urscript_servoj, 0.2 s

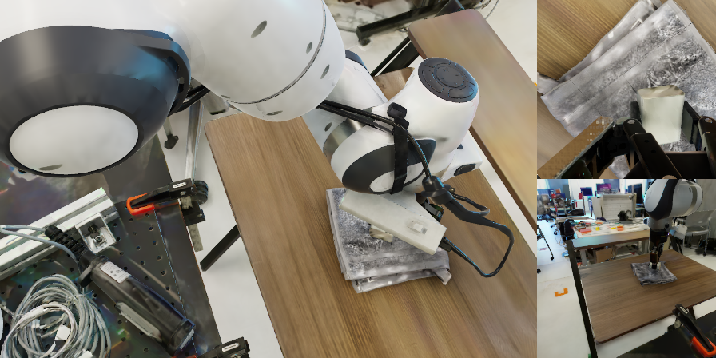R joints -4 48 6 -102 -8 148 -37, 638 18 53, -1 -1 -100, -69 73 0, 40. Camera 337 -319 862, 15 50 -85, 96 -29 0
servoj([-0.0764, 0.8316, 0.1030, -1.7777, -0.1443, 2.5900, -0.6447])
rq_move(140)

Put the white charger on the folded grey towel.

servoj([-0.0747, 0.8484, 0.1015, -1.7643, -0.1456, 2.6045, -0.6436])
rq_move(255)
